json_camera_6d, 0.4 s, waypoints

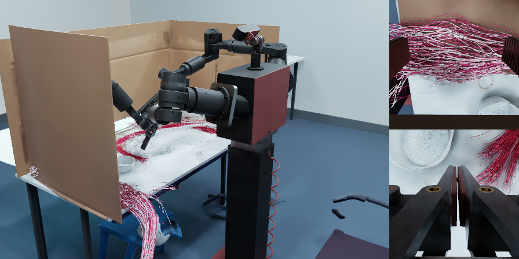R -250 83 1955, -45 87 19, 16 -13 98, 2. L -388 109 1614, -1 95 32, -82 -19 54, 86. Camera 848, 0 -94 -34
{"right": {"position": [-0.250, 0.083, 1.955], "rotation": [-0.879, -0.472, 0.075, 0.155, -0.134, 0.979], "gripper": 0.002}, "left": {"position": [-0.388, 0.109, 1.614], "rotation": [-0.575, 0.254, -0.778, -0.818, -0.189, 0.543], "gripper": 0.086}}

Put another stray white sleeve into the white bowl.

{"right": {"position": [-0.335, 0.127, 1.911], "rotation": [-0.821, -0.572, -0.005, 0.055, -0.088, 0.995], "gripper": 0.000}, "left": {"position": [-0.388, 0.109, 1.614], "rotation": [-0.575, 0.254, -0.778, -0.818, -0.189, 0.543], "gripper": 0.086}}
